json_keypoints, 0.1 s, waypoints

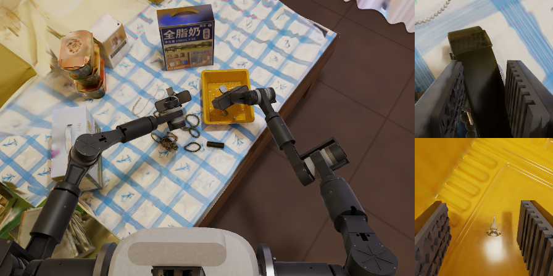R 782 -99 49, 50 35 -79, 57 -82 0, 36. L 760 105 62, 57 6 -82, 34 -93 17, 22. Camera -31 -48 1345, 43 1 -90, 1 -100 0
{"right": {"points": [722.1, -140.7, 144.4, 766.2, -75.6, 49.5, 798.1, -122.1, 49.3]}, "left": {"points": [691.8, 98.0, 160.9, 766.9, 85.1, 65.8, 752.6, 124.4, 58.7]}}

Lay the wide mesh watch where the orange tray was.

{"right": {"points": [722.2, -140.7, 144.4, 766.0, -75.2, 49.6, 798.3, -122.0, 49.2]}, "left": {"points": [650.1, 113.0, 172.3, 718.1, 110.6, 71.8, 702.7, 143.2, 67.2]}}
